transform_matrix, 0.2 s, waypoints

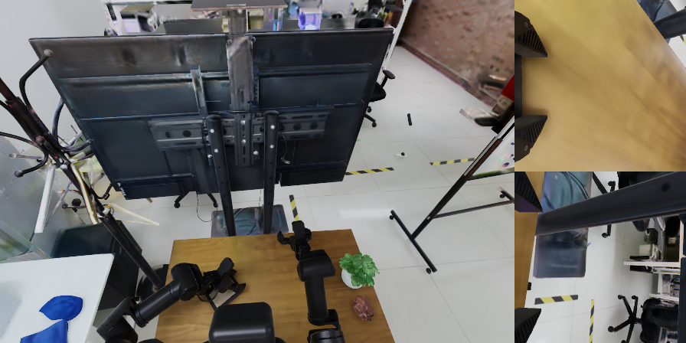R 587 -245 140, 81 10 -58, 13 -99 1, 108. L 403 29 18, 34 -49 -80, -82 -57 0, 72. Camera -70 -36 1243, 70 -4 -71, -6 -100 0
right matrix: 0.572 0.133 0.810 0.587 0.086 -0.991 0.101 -0.245 0.816 0.012 -0.578 0.140; gripper: 0.108
left matrix: 0.460 -0.819 0.343 0.403 -0.659 -0.574 -0.486 0.029 0.595 -0.003 -0.804 0.018; gripper: 0.072

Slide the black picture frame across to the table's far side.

left matrix: 0.365 -0.891 0.272 0.373 -0.716 -0.455 -0.529 0.050 0.595 -0.002 -0.804 0.017
